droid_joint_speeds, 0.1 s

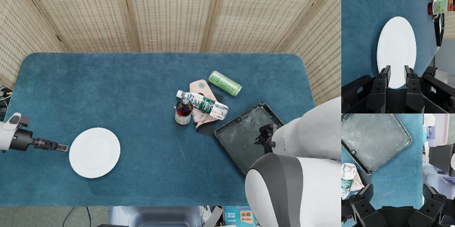R joints 1 -40 -1 -153 1 113 45, 335 -246 312, 0 2 -100, -100 0 0, 85. L joints 22 32 21 -121 -45 96 35, 374 410 68, -5 -83 -55, -9 -55 83, 25. Camera 235 -14 867, 36 2 -93, 7 -100 1

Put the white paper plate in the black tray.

[0.00, 0.00, 0.00, 0.00, 0.00, 0.00, 0.00, 0.00, 0.10, 0.18, -0.01, 0.09, -0.10, -0.06, -0.06, 0.70]
